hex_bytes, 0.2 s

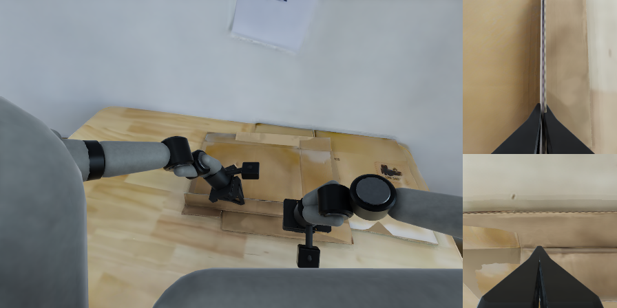R 182 548 274, 7 97 23, -99 4 14, 0. L 34 552 343, 57 80 -16, -13 -10 -99, 2. Base. Camera 611, 1 72 69, 100 -1 0

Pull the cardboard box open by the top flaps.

79F8658577EC7DC810FF18017F67F6800800800FFF800800800
